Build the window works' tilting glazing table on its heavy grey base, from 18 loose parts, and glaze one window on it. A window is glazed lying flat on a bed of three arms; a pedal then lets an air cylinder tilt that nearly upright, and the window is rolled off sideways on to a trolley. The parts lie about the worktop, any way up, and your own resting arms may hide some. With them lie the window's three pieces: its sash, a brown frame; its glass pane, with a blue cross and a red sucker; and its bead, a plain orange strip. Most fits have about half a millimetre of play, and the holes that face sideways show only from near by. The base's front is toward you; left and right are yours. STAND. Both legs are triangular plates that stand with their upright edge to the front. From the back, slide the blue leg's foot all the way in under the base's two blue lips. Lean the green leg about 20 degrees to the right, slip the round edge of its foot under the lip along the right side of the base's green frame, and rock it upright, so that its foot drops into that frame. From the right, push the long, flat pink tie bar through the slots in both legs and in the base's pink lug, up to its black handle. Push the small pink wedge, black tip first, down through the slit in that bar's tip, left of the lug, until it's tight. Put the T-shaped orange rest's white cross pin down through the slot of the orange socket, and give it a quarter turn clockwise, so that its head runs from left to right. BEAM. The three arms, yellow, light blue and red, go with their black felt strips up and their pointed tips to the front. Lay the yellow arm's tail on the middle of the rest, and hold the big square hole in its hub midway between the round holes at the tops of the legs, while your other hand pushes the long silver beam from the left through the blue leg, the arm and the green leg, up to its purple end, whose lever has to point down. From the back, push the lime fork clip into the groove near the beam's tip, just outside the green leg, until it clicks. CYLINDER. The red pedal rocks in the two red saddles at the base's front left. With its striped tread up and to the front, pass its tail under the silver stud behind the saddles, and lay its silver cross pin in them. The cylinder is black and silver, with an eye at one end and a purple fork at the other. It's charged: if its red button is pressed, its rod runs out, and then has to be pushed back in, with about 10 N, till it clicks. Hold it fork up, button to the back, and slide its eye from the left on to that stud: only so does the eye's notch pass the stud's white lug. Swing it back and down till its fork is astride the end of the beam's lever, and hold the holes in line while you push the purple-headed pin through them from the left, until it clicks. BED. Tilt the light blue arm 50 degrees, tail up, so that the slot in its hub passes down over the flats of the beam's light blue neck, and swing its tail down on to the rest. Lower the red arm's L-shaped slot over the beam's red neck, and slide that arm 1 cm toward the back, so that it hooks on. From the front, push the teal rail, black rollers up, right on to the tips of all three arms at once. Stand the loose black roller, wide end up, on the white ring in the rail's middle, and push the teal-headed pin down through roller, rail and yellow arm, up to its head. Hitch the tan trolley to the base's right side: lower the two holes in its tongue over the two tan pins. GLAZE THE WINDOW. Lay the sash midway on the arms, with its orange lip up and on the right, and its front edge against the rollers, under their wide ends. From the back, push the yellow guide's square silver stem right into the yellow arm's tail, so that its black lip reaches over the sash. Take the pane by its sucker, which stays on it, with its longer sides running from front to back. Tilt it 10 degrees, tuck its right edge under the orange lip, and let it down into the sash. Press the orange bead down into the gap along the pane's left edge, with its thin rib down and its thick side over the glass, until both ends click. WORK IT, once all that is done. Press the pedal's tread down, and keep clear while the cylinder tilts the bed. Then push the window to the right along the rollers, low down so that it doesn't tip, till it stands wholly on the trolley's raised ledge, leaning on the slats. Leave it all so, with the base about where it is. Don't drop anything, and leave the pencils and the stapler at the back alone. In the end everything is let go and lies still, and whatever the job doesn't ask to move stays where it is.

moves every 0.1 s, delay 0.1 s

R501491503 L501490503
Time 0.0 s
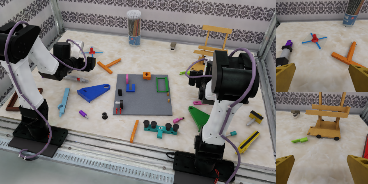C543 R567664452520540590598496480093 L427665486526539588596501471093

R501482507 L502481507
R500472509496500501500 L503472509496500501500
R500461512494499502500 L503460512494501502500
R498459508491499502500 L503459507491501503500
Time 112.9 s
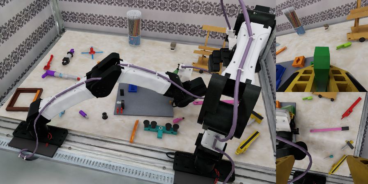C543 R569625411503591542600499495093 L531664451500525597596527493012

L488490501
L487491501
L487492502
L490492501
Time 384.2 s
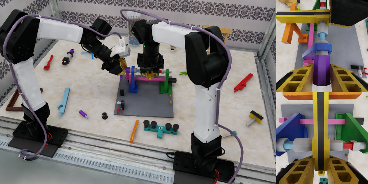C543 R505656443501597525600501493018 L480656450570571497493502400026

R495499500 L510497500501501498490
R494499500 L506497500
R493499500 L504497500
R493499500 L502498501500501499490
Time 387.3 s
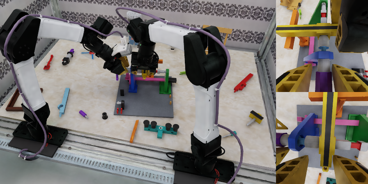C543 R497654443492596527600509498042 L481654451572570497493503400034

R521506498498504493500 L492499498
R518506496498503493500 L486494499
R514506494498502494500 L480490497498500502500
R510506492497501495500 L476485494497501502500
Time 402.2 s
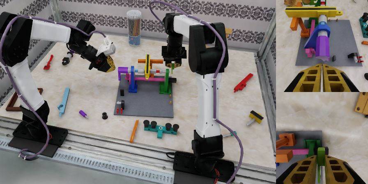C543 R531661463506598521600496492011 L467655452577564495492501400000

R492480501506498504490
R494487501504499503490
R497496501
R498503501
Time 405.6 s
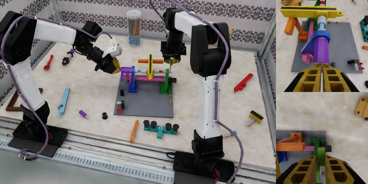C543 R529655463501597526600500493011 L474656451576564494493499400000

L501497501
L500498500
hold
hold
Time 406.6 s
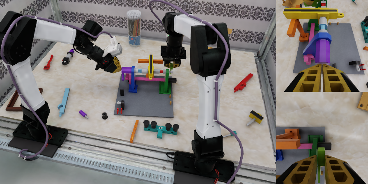C543 R529660460503598521600498493011 L474655451577564495493499400000

R499482500508500500490
R499478502509500500490
R499476506509500501490
R500478505508500501490
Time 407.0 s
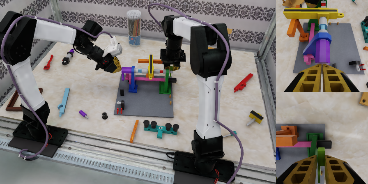C543 R529661458504598522600497493011 L474655451577564495493499400000

R500479504507500501490
R500480504507500501490
R500482503506500501490
R500488502504500500490
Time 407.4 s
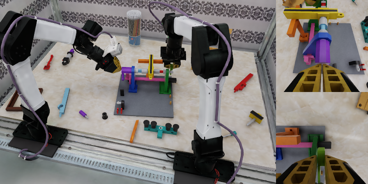C543 R529657459503596527600499493011 L474655451577564495493499400000

R500496501
hold
R499502501
R499502501
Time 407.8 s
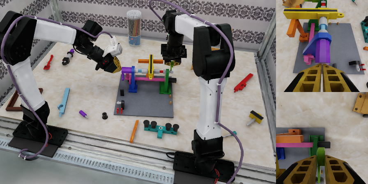C543 R529655459504596528600498493011 L474655451577564494493499400000

R499502501
R500502500
R500502501
R500502501
R500502501
R500502501
R500502500
R500502500499502500490
R501502499499504500490
R501502499499507501490
R502502498499508501490
R502502498499508500490
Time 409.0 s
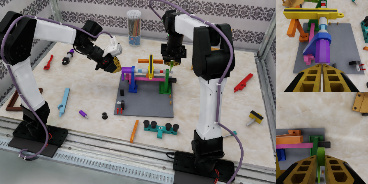C543 R529655459504596529599499488011 L474655451577564494493499400000

R502502497499508500490
R502502496499508500490
R502503496499507500490
R502503496498506500490
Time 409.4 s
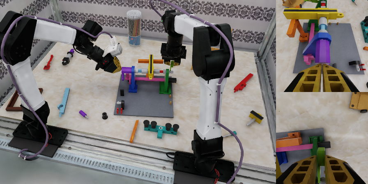C543 R529655460506596529598500481011 L474655451577564494493499400000

R502503495498505500490
R502503493498504500490
R501504491497503499490
R504504490497502499490
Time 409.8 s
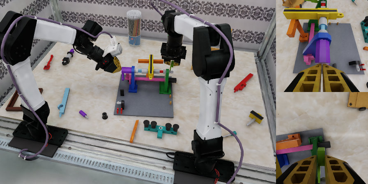C543 R530655460507595529597501476011 L474655451577564494493499400000

R507504489497501498490
R508503490497500498490
R507501492498499498490
R505499492498498499490
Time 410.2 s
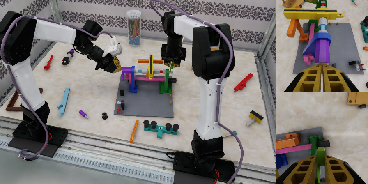C543 R530656459508596528597499476011 L474655451577564494493499400000

R504499492498496499490
R503499492498495499490
R503499492498495499490
R503499492498495500490
R502499492498495500490
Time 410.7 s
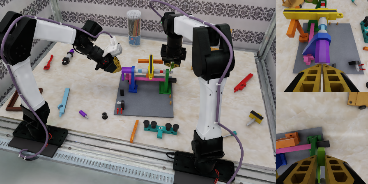C543 R530657459508596528598498478011 L474655451577564494493499400000

R501498492498494500490
R500498493498494500490
R500497493498494500490
R500497493498494501490
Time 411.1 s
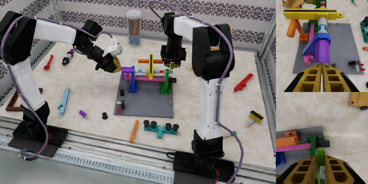C543 R530657458507596527598498482011 L474655451577564494493499400000

R500497492498495501490
R500497492498495501490
R498497491498494501490
R498497491498494501490
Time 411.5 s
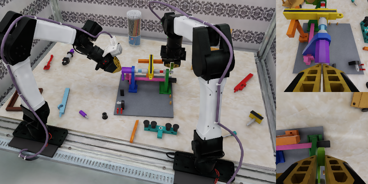C543 R529657458506596528599498486011 L474655451577564494493499400000

R497498488498494501490
R497497486498494502490
R497498483497494502490
R497498481496494502490
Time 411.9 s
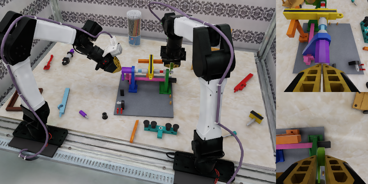C543 R529657459505595530599498489011 L474655451577564494493499400000

R497499479494495501490
R498500477492496501490
R499499480493497501490
R500498483494497501490
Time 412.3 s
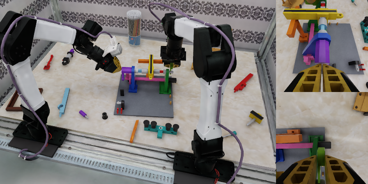C543 R529657459504595531600498490011 L474655451577564494493499400000

R500498484495497501490
R500497486496497501490
R500496489497498501490
R500496489497498501490
R500496489497498501490
R500496489497498501490
R500496489497498501490
R500496489497498501490
R500496489497498501490
R500497489497499501490
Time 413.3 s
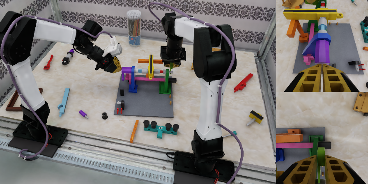C543 R529656459504595531600499492011 L474655451577564494493499400000

R501500489496499501490
R501503493497500500490
R501503493497500500490
R500503493497500500490
R501503494497500500490
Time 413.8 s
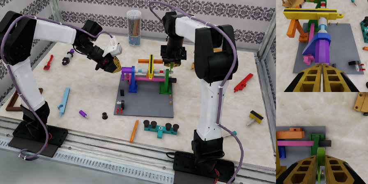C543 R528655456503595530600500493011 L474655451577564494493499400000

R501501502
R501502502
R500501502
R500501502
R500501502
R501501502
R501501502
R501501502
R500501502
R500501502
R500501501500500500525 L495500501500500500540
R500501500500500500525 L489500502500500500540
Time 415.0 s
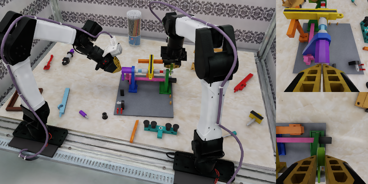C543 R528656455502596528600500493016 L474655451577564494493499400015

R500501500500500500518 L487502506498497502536
R499500504 L485504510496494504513
R499499506 L481507518493489507507
R499499505 L477509528492485509500
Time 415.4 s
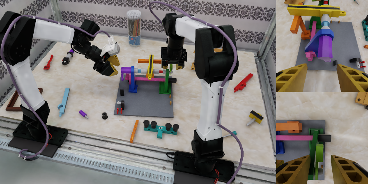C543 R529656454503597526600499493035 L470656453576565496496498400051

R498492503 L472512536490480512500
R497484501 L469515540489477514500
R498484501 L477518527489482512500
R499477498 L474519525488482512500
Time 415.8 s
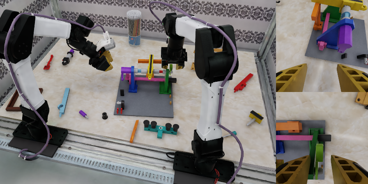C543 R529655453503597525600499493035 L462656463570572505515493401051

R499472496 L471518527487481512500
R499473496503500501500 L474515526489483510500
R501471497504500501500 L470516527489481511500
R504471499505500502500 L467518525488480511500
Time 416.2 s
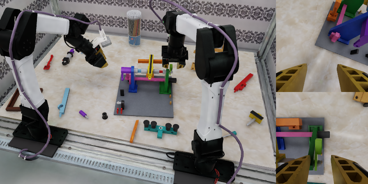C543 R529652451503597523600498493035 L455659469563577510530488405051

R503474501505500502500 L472516522489483510500
R512472498506500502500 L468517523489482510500
R522470495506499503500 L465517523488481511500
R521472496507499503500 L470516519489484509500
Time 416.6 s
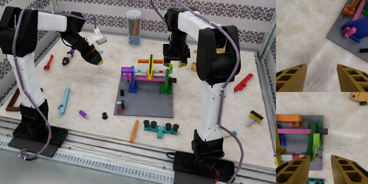C543 R531649449503597523600498493035 L448661475556582514544485411051

R523472491506498503500 L469516518489484509500
R524476486505496503500 L469516514489484509500
R526479482504495503500 L468515516489483509500
R530479477504496503500 L465516516489482510500
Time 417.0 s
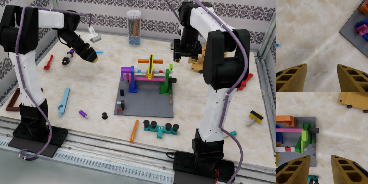C543 R542641446502596527600500493035 L438662481548586516558482421051

R528478475505495503500 L464517515489482510500
R525478474505494503500 L463517513488482510500
R524479472505494502500 L461517511488482510500
R523481471506495502500 L460517511488482510500
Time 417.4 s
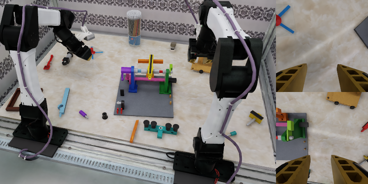C543 R553635438501595530600501494035 L429664486540590517571482432051

R521483470506495502500 L461517509488482509500
R520483469507497501500 L457517508487480510500
R519482469507497500500 L453517507486479511500
R512486477506497501500 L460516504488482509500
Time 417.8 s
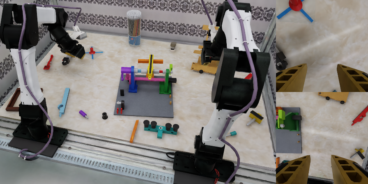C543 R561632428501595532600501494035 L419666489532593516581482444051

R508488480506497501500 L458516502487482510500
R506491481506497501500 L455517500486481510500
R504493484505498501500 L461516500488483509500
R503492486506498500500 L457516498487482509500
